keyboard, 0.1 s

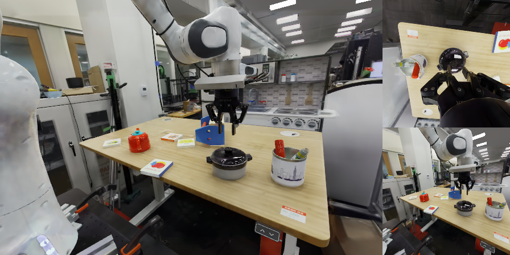R 106 176 524, -1 100 0, -87 -1 49, 43. Camera 331, -2 28 96, 100 8 0

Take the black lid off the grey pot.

> f8 w1 z9
